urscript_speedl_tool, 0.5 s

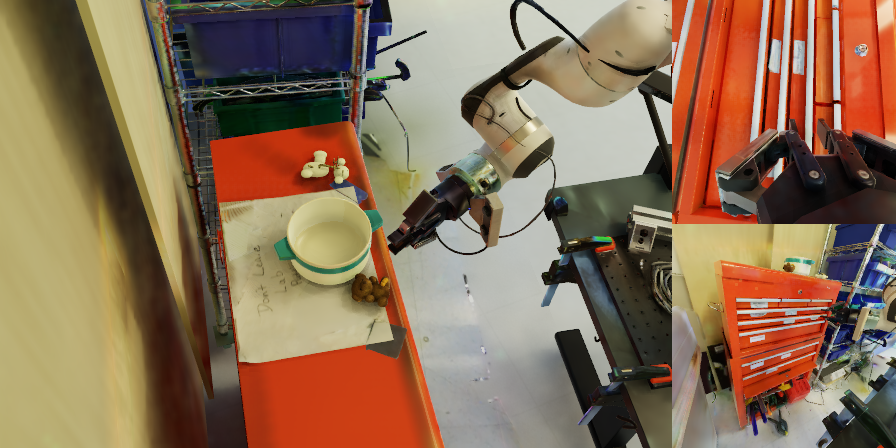R 108 1126 770, -77 12 -63, -9 -99 -8, 31. Camera 1296, 0 81 58, 100 0 0

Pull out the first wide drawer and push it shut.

speedl(in_tool([-0.004, -0.002, 0.007, -0.03, -0.02, 0.02]), a=5)
rq_move(165)
